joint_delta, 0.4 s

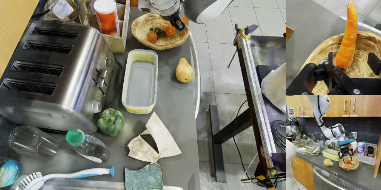R joints 3 8 -19 -137 -39 129 -20, 413 -220 95, -25 -47 -85, -59 77 -25, 64. Camera 497 376 607, 3 -46 -89, -100 -7 0

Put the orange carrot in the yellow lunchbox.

R479562485501480575511499
